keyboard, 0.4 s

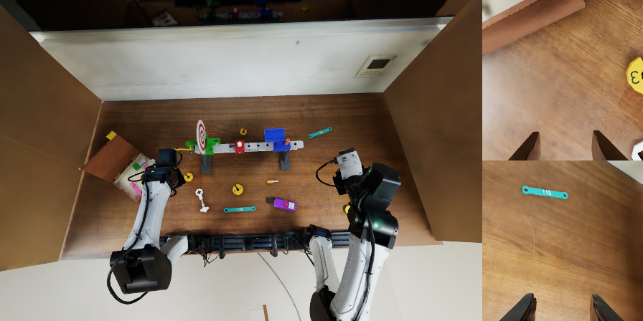R 342 603 197, 25 63 74, 85 -51 16, 31. L -298 781 188, -32 94 13, 80 19 56, 29. Camera 909, -1 94 35, 100 1 0

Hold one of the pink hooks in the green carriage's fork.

L> a78 f12 w45 i6 q22 l3 x1
